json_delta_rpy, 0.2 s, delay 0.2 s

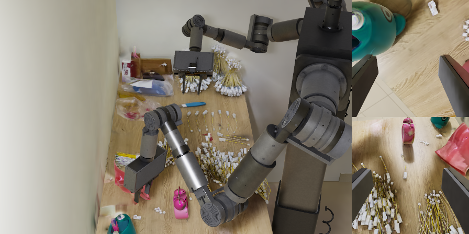R 455 -111 293, -13 81 -58, 99 16 -1, 50. L 491 359 177, 13 2 -99, -35 -93 -7, 44. Camera 37 1524 1361, 23 -78 -58, -96 -28 0

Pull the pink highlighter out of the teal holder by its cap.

{"right": {"grip": 0.63}, "left": {"position": {"x": 12.5, "y": 25.9, "z": 6.5}, "rotation": {"roll": -1.2, "pitch": -2.6, "yaw": 11.0}}}
